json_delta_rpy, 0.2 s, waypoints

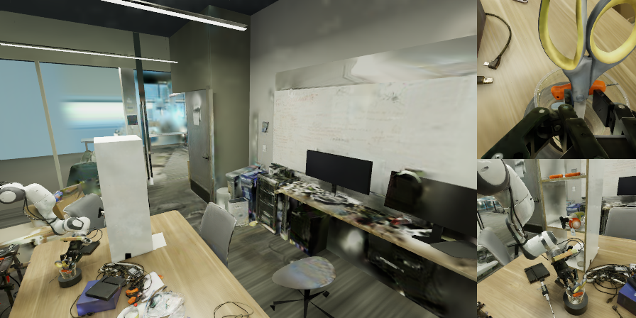R 527 -139 103, -31 -76 -57, -93 37 0, 24. Camera 850 -1805 1152, 50 83 -24, 86 -51 0

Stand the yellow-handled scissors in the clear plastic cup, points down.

{"arm": {"position": {"x": 0.3, "y": 1.5, "z": 1.6}, "rotation": {"roll": 0.0, "pitch": 0.1, "yaw": 0.0}, "grip": 0.31}}
